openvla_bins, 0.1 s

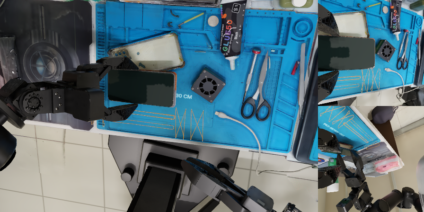R 59 111 604, -77 -53 35, -41 -1 -91, 27. L -49 -42 686, 71 -11 69, -4 98 19, 74. Camera 702, -19 31 -93

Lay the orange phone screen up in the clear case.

128 128 128 128 128 128 77 130 115 130 128 126 109 161
